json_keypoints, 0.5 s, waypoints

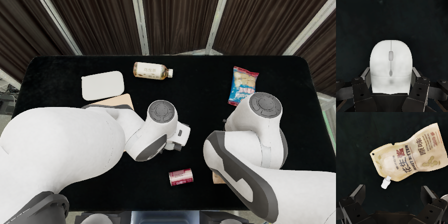R 344 -218 129, 0 0 -100, -95 32 0, 85. L 356 12 45, 1 0 -100, -95 31 -1, 57. Camera 159 -11 857, 37 1 -93, 4 -100 0
{"right": {"points": [343.7, -217.1, 248.9, 393.4, -234.3, 129.0, 293.9, -200.8, 128.9]}, "left": {"points": [354.8, 12.2, 164.7, 319.0, 23.9, 44.4, 392.3, -0.2, 45.0]}}

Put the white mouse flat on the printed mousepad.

{"left": {"points": [413.4, 201.7, 175.1, 396.3, 207.1, 54.9, 431.7, 195.3, 55.2]}}
